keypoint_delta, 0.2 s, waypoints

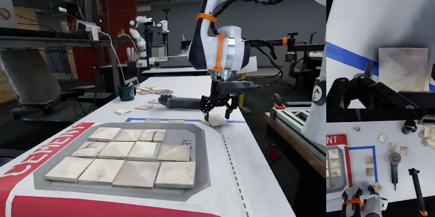R 201 293 709, -7 99 9, -97 -5 -22, 89. Camera 310, -2 31 95, 100 6 0

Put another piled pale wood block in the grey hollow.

R500500500461498491538502509
